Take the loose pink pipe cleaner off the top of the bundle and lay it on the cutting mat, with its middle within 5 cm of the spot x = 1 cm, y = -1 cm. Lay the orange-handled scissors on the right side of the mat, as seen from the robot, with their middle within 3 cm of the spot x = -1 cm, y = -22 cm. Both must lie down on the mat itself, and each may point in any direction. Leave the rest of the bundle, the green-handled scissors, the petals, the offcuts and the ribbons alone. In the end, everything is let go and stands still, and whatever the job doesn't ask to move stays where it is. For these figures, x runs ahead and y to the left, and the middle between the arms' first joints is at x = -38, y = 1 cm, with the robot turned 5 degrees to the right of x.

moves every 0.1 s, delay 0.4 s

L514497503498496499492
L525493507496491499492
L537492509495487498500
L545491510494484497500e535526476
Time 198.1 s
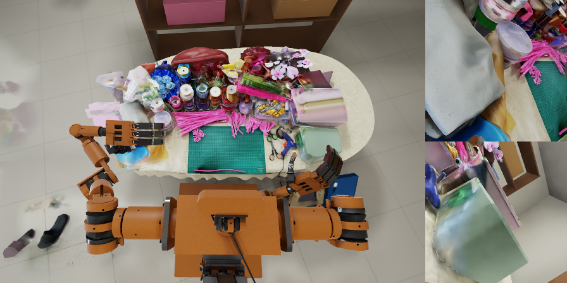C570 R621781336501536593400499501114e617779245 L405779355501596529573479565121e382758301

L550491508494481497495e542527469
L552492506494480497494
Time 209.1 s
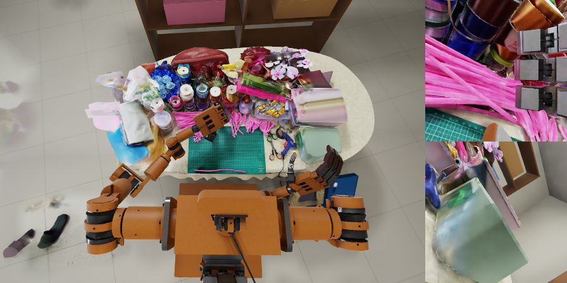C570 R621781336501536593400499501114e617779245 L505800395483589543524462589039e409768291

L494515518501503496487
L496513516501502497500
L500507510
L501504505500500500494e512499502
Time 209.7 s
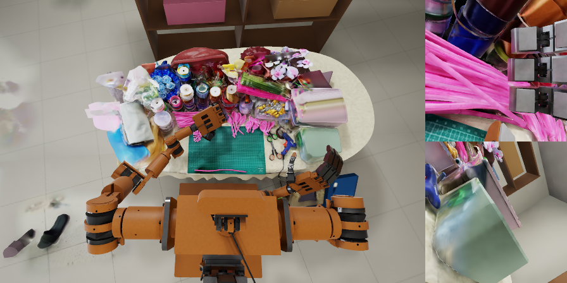C570 R621781336501536593400499501114e617779245 L503805399487589543525461589025e413765296

L500501502
hold
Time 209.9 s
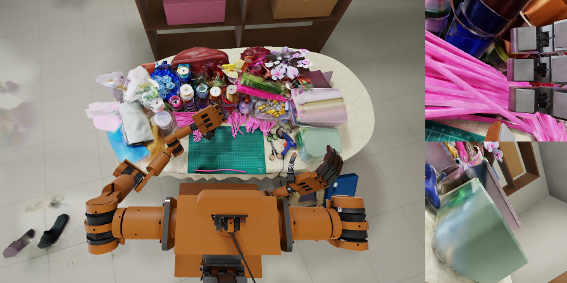C570 R621781336501536593400499501114e617779245 L504806401487589543525461588017e415765297

hold
hold
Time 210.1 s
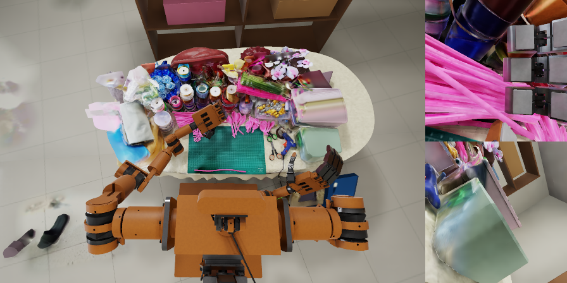C570 R621781336501536593400499501114e617779245 L504806401487589544525460588019e417764297

hold
L501499500
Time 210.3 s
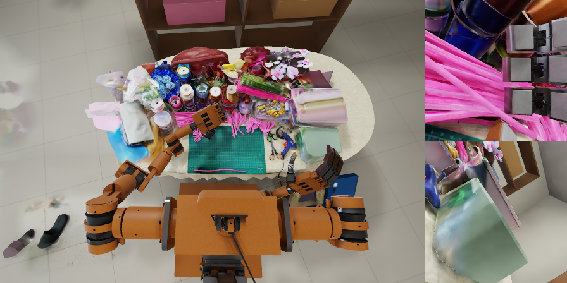C570 R621781336501536593400499501114e617779245 L504807401488589543526461588019e417764298

L502497500
L501498500
hold
L500500500500500500492
L500500500500500500492
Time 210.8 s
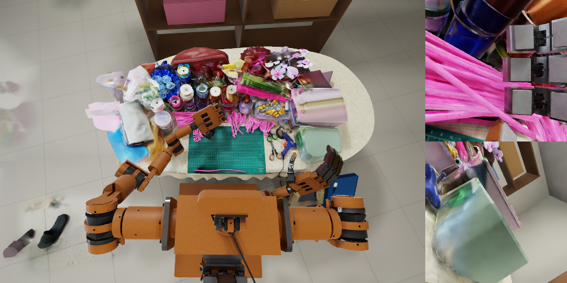C570 R621781336501536593400499501114e617779245 L504806401488589544525460588019e417764298

hold
hold
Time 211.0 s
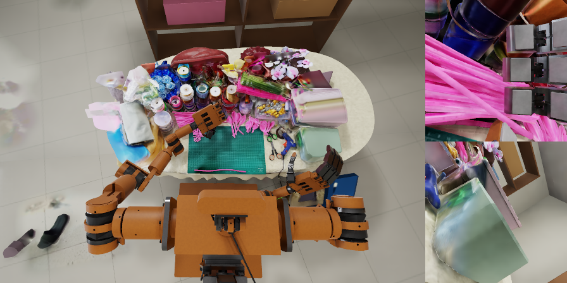C570 R621781336501536593400499501114e617779245 L504806401488589544525460588019e417764298

hold
hold
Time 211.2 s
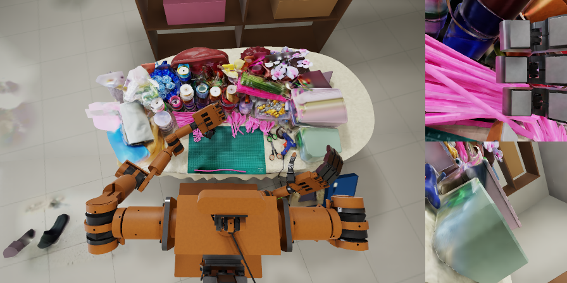C570 R621781336501536593400499501114e617779245 L504806401488589544525460588010e417764298

hold
L501498499
